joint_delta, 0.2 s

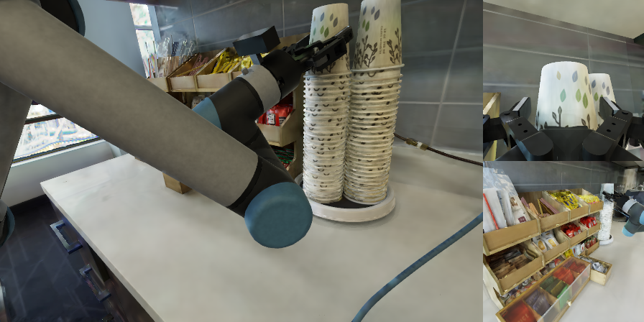R joints -221 -53 95 -248 -70 10, 677 -310 359, 85 -31 42, -34 -94 -1, 85. Camera 208 -516 327, 66 65 -38, 67 -74 -10

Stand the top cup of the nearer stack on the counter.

R501500499501500499499
